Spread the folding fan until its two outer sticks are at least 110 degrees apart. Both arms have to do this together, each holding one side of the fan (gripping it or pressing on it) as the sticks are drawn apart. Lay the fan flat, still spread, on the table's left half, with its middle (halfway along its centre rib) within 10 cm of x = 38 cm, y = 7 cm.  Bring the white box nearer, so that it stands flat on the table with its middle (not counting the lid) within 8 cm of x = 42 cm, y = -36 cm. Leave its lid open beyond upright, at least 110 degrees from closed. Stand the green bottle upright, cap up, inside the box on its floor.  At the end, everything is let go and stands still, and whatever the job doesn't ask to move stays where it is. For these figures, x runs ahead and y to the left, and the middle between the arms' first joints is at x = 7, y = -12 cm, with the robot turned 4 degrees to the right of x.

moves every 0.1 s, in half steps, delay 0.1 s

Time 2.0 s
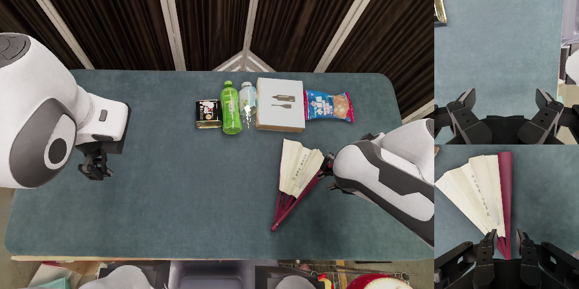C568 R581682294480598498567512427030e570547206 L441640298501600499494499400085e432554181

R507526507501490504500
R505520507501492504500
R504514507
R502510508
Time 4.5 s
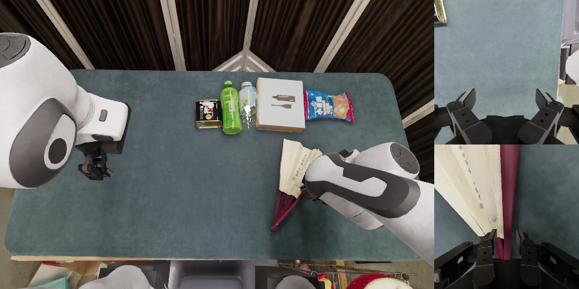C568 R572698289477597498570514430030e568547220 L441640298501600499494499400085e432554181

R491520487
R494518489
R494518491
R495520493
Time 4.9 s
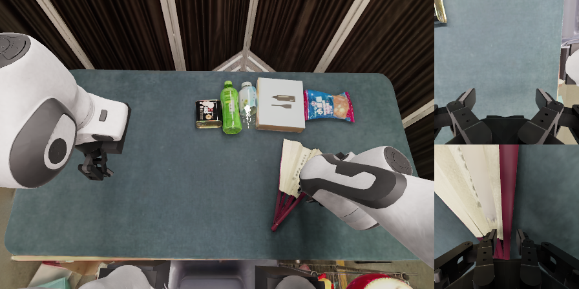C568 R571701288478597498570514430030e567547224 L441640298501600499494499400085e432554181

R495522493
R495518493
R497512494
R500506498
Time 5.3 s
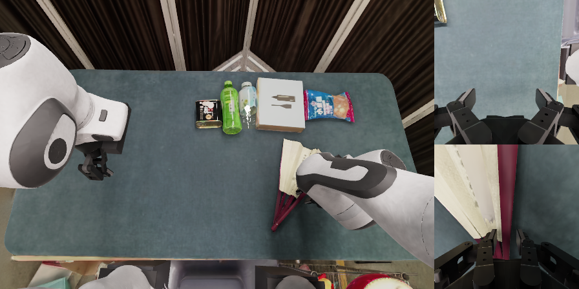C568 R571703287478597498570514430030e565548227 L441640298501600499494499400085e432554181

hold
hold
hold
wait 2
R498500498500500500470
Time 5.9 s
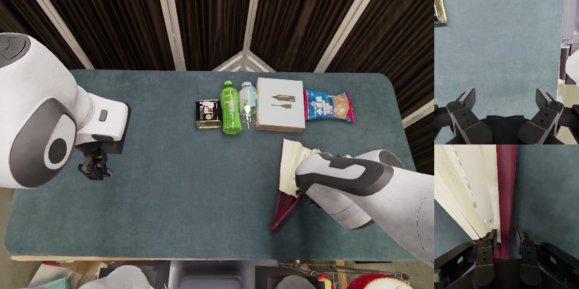C568 R571704287478598498570514430030e565548228 L441640298501600499494499400085e432554181

R498500498500500500470
R498500498500500500474
R498500498500500500482
R497500496500500500485
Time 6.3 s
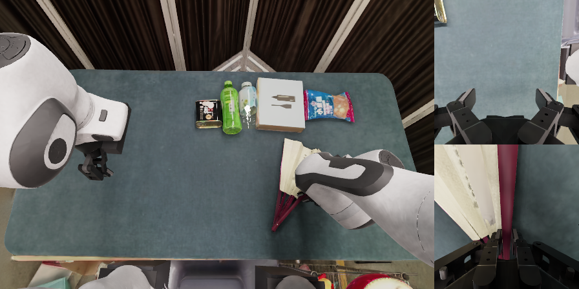C568 R571704287478598498570514430015e565548228 L441640298501600499494499400085e432554181

R497500496500500500485
R497500496500500500485
R497500496
R498500498
R498500498
R498500498
R500500498
R500500498
R500500498
hold
R488474500500498500490 L486514501500484500494
R478448500500496500490 L472528503500468500494
R456428505500492500490 L460542504498454502490
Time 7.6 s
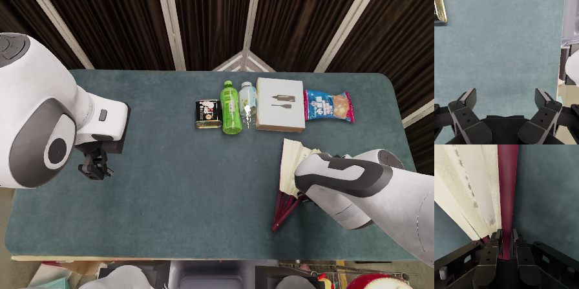C568 R571704287478598497571514431015e565548228 L441640298501600499495499400083e432554181

R436414508503490504490 L456552505498450502494
R443424509503492506490 L466546503498460502500
R436432506503488506490 L470544504498462502494
R431442503501486504490 L472540503498462502494
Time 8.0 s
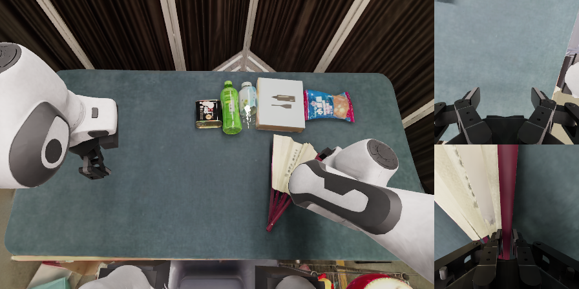C568 R562695289480598496576513436015e568547216 L434645299501600499518499402073e435553183

R425446503498482502490 L473540505498462502494
R415452504498480500490 L470542504498462502494
R410456508498480500490 L470542504498460502494
R408458510498480500490 L470544504498460502500
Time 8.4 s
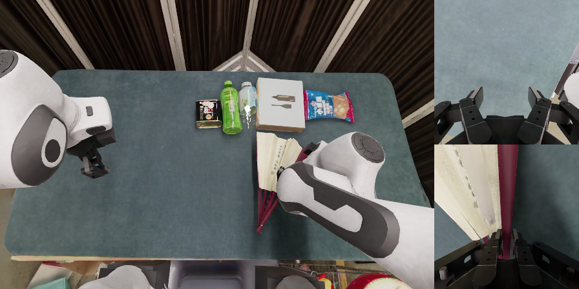C568 R550690289479598494582515444015e568546210 L430649299501600498535498407063e437552185

R407462512498480500490 L472544503498460502494
R405466515498480500490 L472544503500460502494
R403470513496480501490 L472544503500460502500
R403478513496480501490 L472544503498460502493
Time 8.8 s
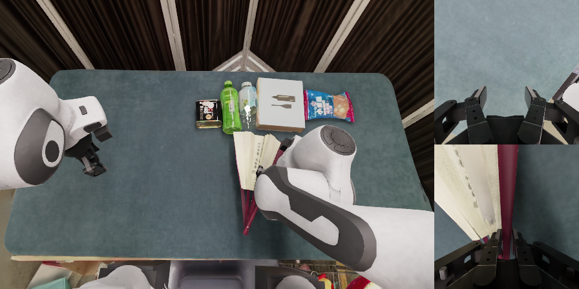C568 R536686290480598493588515456015e567546210 L425654300500600498552498415055e439551189

R403486515496480499490 L474542503498460502493
R403492515494480499490 L474542503498460500500
R432496515493486497490 L482534503498470500500
R430498516493486497490 L482534503500470500495
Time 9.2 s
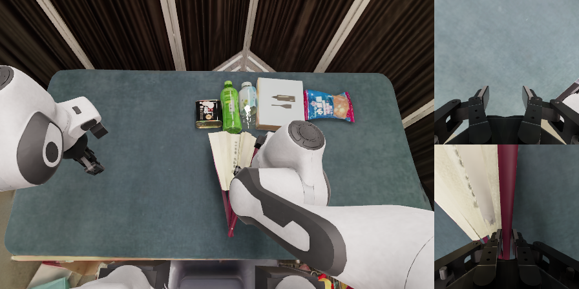C568 R521684290480598491593516467015e564546213 L420659300500600498567498426048e440550193

R426498517493484497490 L480536504500468500495
R412498517494480499490 L478540504500464500500
R430496516494484499490 L484534501498472500500
R426498517494484499490 L484534501498472500493
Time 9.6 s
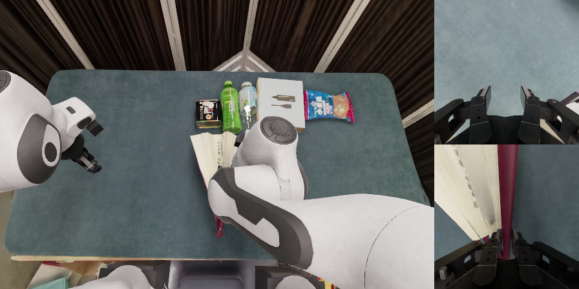C568 R510685290482598489596515475015e559546217 L417662301500600497577498436043e440549196

R422498517494482499490 L482536503498468500493
R410498520494478499490 L478540504500464502500
R430498518496482499490 L484534503500472500500
R426500517496482499490 L482536502498472500494
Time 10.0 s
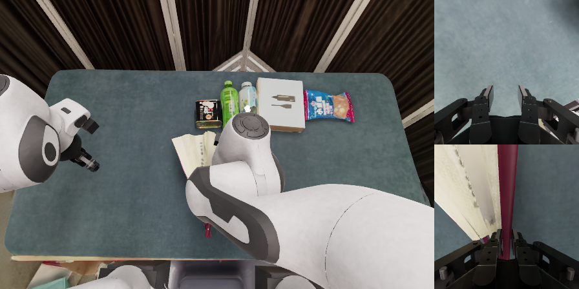C568 R499685291483598488598514483015e554547222 L413666301500600497585499448036e440548200

R422502517494480499490 L480536504498468500494
R410500518494478499490 L476538505498464500500
R428498518494482501490 L482532503500472500500
R424504517494482501490 L482534503500470500494
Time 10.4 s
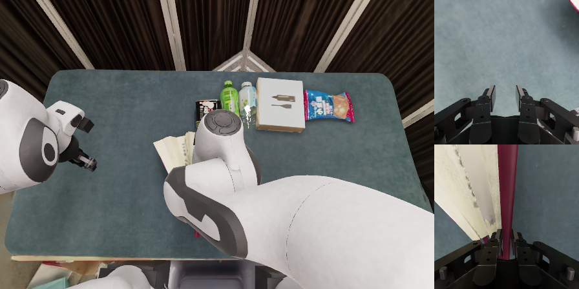C568 R488685291485598486599514493015e548548226 L410670301500600496592499460030e440547205

R422506517494480499490 L481536506500468500494
R410508518494478499490 L478538504498464500500
R428506516496482499490 L484532503498472500500
R426512517496482499490 L483534505498470500494
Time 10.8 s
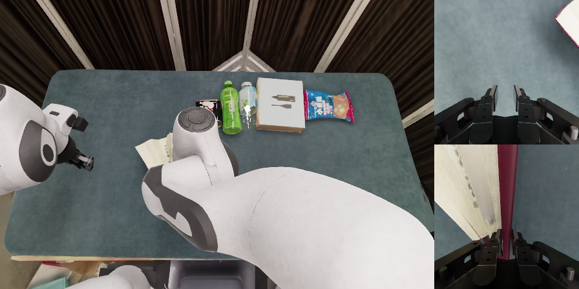C568 R476686292486598485599515502015e542550230 L406673301500600496597499474024e439546209

R424516517496480499490 L481534508500468500494
R414518519496478499490 L475538509500464500500
R432512519495482497490 L481532508498472500500
R431516520495480497490 L481532508498472500494
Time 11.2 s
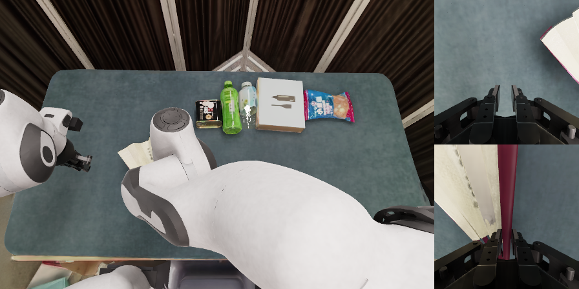C568 R465689291487598483598515510015e535553234 L403677301500600496599499488018e437546213

R427520521495478497490 L480534510498468500494
R417522523497476496490 L476536511498464500500
R435518521497482496490 L482530510498472500500
R431522522497480494490 L478534511498470500494
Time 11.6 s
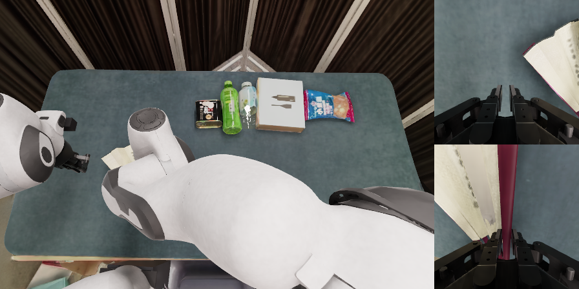C568 R454691291488598482597516519015e529557238 L400680301500600496600500503012e436546218

R433522521497480494490 L476534511498468500494
R431522524497480496490 L474536511498466500500
R445516523499484496490 L479530508498474500500
R456520523499486496490 L479532508498472500494
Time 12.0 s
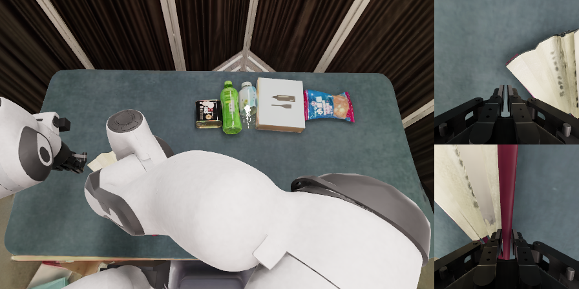C568 R444695291490598481595516527015e522562242 L396684302501600496599500517006e433546222

R464518523499488494490 L479532508498472502494
R470518522497488494490 L477532509498472502500
R474516521497488496490 L479532508498474502500
R482510522499492496490 L483526507498480500500
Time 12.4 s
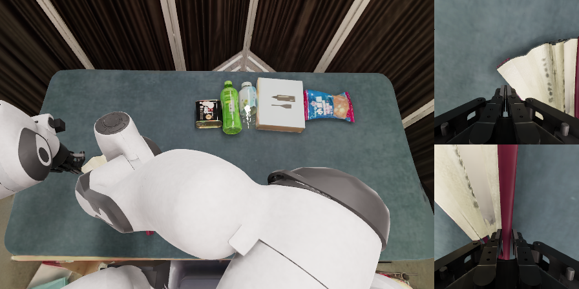C568 R438698291491598480594515532015e518566245 L393687302501600495595500530001e431547226

R488510523499492496490 L489520506498488500500
R492510522499494496490 L493514507498494502499
R492510520499494496490 L495510507
R494512520499494496490 L497508505
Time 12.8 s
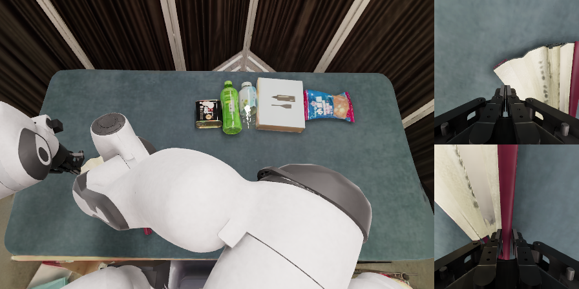C568 R436700291491598480593515534015e516568246 L392689302502600495594500535001e429547229

R494514520499494496490 L497508505
R496510519499494496490 L498508502
R496504521 L498506502
R498500521 L498504500
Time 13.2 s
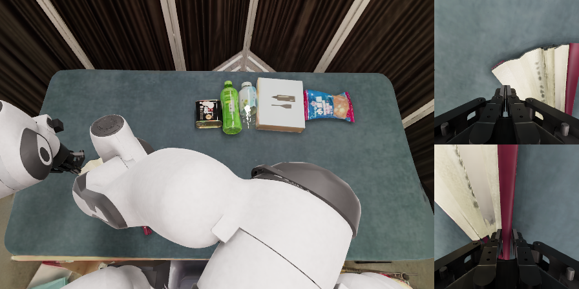C568 R434703291492597479592515535015e515570247 L392690303501600495593501536001e429547230

R500496522
R502494520
R502494520
R503496518
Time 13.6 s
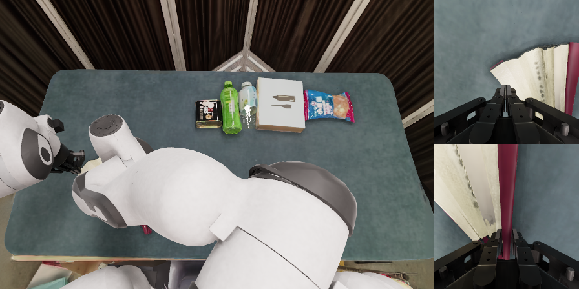C568 R434703292492598479592515536015e514571247 L392690303501600495593501536001e429547230

R505498515
R504500509
R503502504
hold
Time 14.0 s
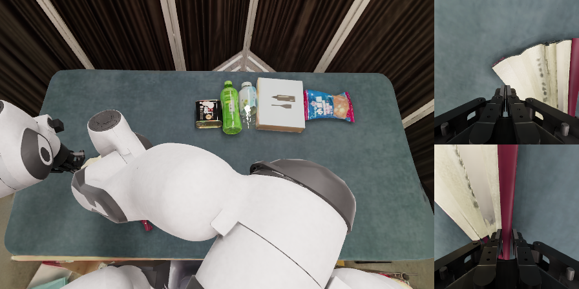C568 R434703294494598479592514537015e514571248 L392690303501600495593501536001e429547230

hold
hold
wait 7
L502528500
L504558501
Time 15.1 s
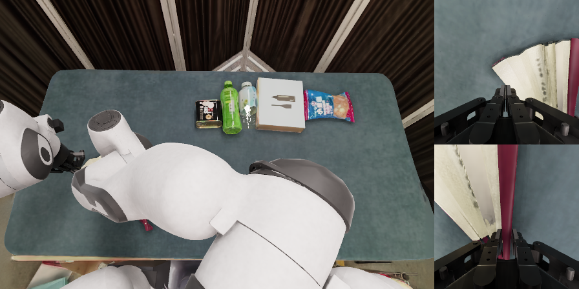C568 R434703294494597479592514537015e514571249 L392690303501600495593501536001e429547230

L504568501
L506582499
L506586499
L504578501
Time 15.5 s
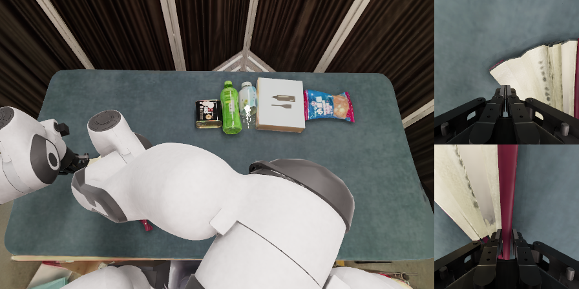C568 R434703294494597479592514537015e514571249 L392698303500600496594501535001e425549236

L502570502
L500550502
L499532504
R504496501500504500490 L497522505
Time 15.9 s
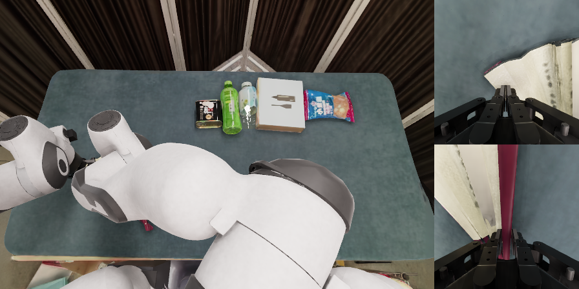C568 R434703293494597479592514537015e514571248 L393705303501600495594501535001e421552243

R507496503500506500490 L496518503
R524492508500522500490 L496516503
R539486511500538500490 L496516503
R555482512500550502490 L496516503
